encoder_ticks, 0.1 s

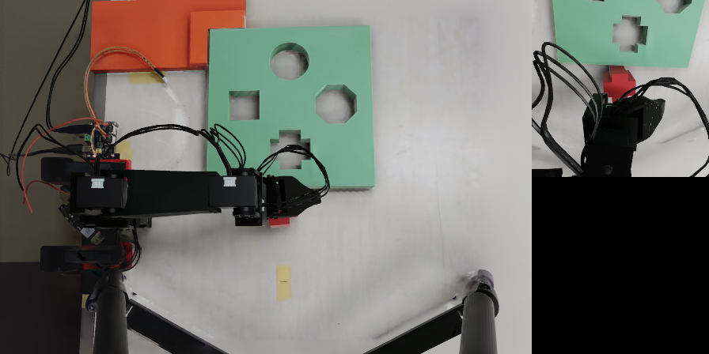R joints 0 10 -7 82 -87, 150 2 76, 13 0 -99, 99 6 13, 51. Camera 170 -44 542, -6 15 -99, 100 -1 -6
2045,2159,1963,2975,1061,51

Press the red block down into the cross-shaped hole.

2048,2176,2005,2937,1066,52
